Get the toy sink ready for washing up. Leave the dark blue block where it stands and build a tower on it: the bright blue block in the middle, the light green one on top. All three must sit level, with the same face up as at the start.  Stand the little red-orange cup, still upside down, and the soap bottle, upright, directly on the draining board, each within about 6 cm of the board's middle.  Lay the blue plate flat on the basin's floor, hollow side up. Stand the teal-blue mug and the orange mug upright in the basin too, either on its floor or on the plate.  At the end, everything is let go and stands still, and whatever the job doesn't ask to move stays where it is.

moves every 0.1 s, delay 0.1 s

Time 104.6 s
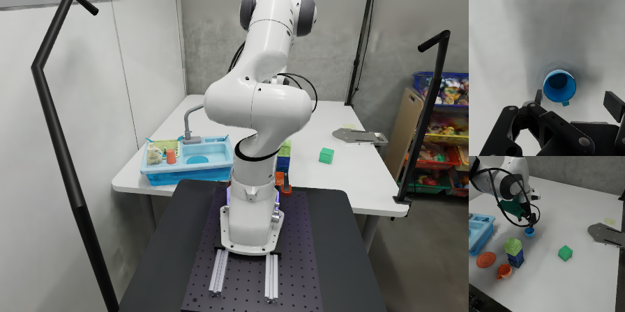C530 R545663572499600501404499528084e530520485

R503509506
R502508506498499499500
R502507505
R502507505
R501505504
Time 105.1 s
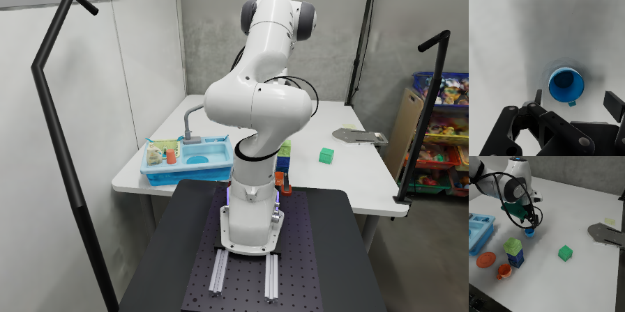C530 R547666574500600501404500528084e531524486

R499504504
R498502503
R497501502
R497500502
R497500501
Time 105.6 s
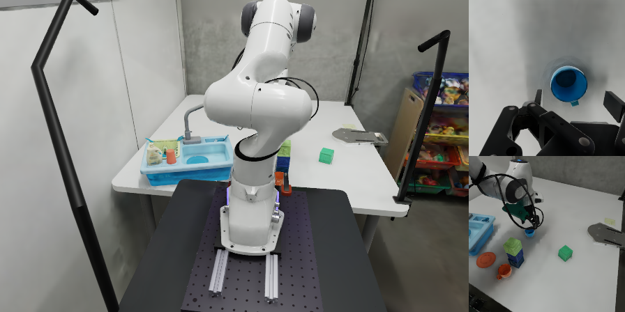C530 R548667574500600501404500528084e531525487

R497500501
R497500501
R498501500
hold
hold
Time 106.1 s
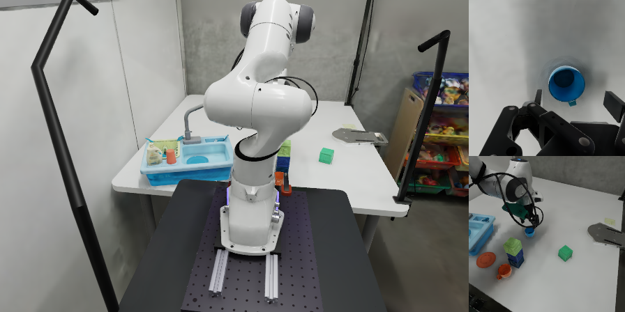C530 R547667575500600499404501527084e531526488

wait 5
R501509502
R502518503
R502519503
R502522504
R501521505
